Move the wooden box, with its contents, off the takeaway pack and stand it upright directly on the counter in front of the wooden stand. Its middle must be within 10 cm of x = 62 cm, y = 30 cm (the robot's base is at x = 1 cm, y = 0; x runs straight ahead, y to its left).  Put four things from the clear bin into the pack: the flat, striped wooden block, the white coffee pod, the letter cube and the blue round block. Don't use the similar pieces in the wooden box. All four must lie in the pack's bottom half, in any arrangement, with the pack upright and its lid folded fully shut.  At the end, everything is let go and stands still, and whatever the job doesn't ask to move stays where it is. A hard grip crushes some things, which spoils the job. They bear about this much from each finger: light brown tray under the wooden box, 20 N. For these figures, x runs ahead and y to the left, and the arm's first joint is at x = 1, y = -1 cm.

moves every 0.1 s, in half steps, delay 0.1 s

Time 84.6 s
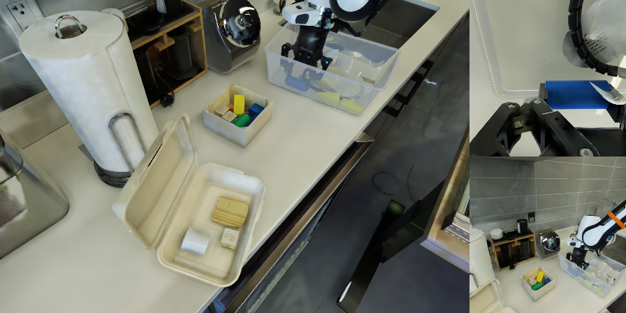C553 R544641416487597481584501446060e634501393

R503502497
R503482497
R503460497
R501436496
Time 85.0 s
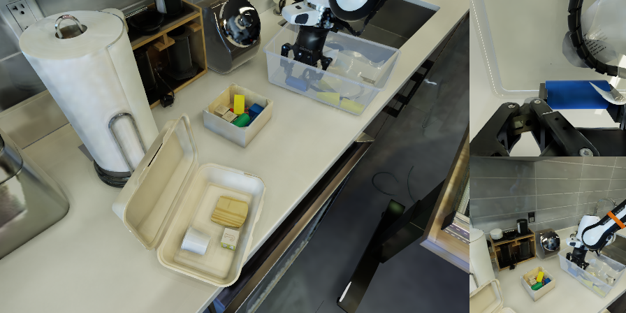C553 R544641416488597481584500446060e634500393

R501412496
R506374495
R512348495
R520320496
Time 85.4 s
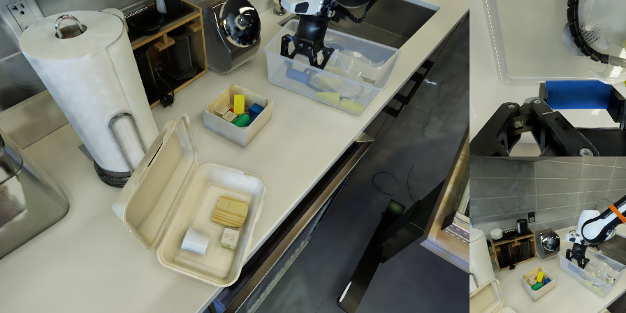C553 R544632417489598481585499447060e636497389

R526304495
R508324459501514504490
R485352423501528504490
R456416381499542504490
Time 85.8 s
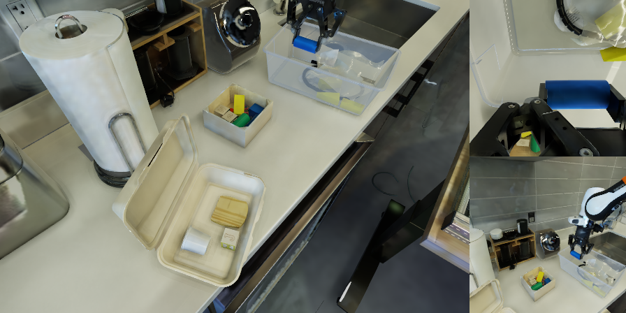C553 R544607416488597481582499443060e644488378

R439470353499554502490
R429510339499562502490
R420528341501566504490
R417532350502568507490
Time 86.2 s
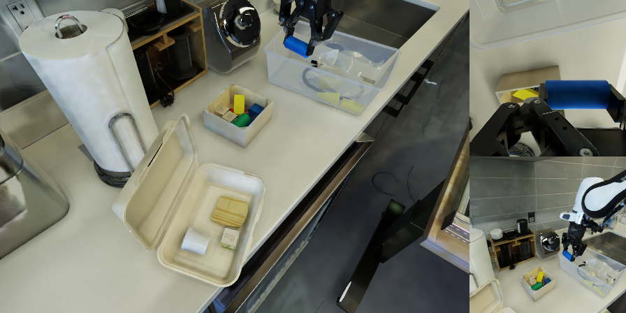C553 R534601395484597484567498426060e644485368

R413532357502570507490
R408532360500570506490
R406532360500570506490
R399530362500570508490
